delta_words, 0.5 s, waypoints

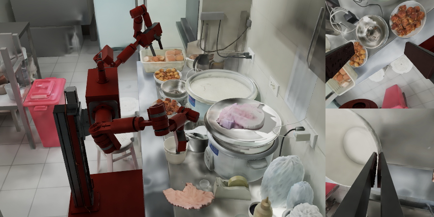R 83 1185 1314, -2 99 14, 13 14 -98, 2. L -34 894 1991, 28 96 4, -53 19 -82, 81. Camera 1293, 0 56 83, 100 0 0

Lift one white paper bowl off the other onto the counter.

R left 78 up 10 away 106 tipaway 0 close 1 L close 1
